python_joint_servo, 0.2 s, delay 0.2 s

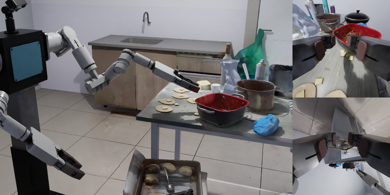R joints 119 -84 80 111 36 -99 -17, 554 -258 -63, 44 51 -74, -70 71 8, 52. L joints -125 -91 120 -92 31 80 -46, 876 477 145, 83 33 -44, 35 -94 -3, 51. Torso joints 342. Base. Head 20 57. Camera 1318 -1266 734, -38 86 -34, 92 40 0
right.servo_j([2.078, -1.469, 1.393, 1.932, 0.628, -1.731, -0.290])
right.gripper.move(0.052)
left.servo_j([-2.181, -1.592, 2.094, -1.611, 0.541, 1.400, -0.805])
left.gripper.move(0.051)
torso.move(0.342)
base.move(0.000, 0.000, 0.000)
head.move(0.351, 0.999)

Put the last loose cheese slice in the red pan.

right.gripper.move(0.057)
left.servo_j([-1.910, -1.546, 2.122, -1.853, 0.704, 1.408, -0.864])
left.gripper.move(0.056)
head.move(0.349, 0.997)
